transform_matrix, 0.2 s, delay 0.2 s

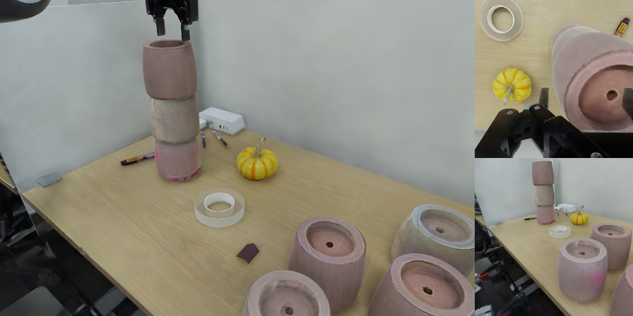R 621 223 416, 0 5 -100, -4 100 5, 76. Camera 76 -368 556, 69 50 -52, 59 -81 0
matrix: -0.999 -0.037 0.003 0.621 -0.036 0.998 0.053 0.223 -0.005 0.053 -0.999 0.416; gripper: 0.076

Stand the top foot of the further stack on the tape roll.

matrix: -1.000 0.000 0.005 0.626 0.000 1.000 0.004 0.217 -0.005 0.004 -1.000 0.389
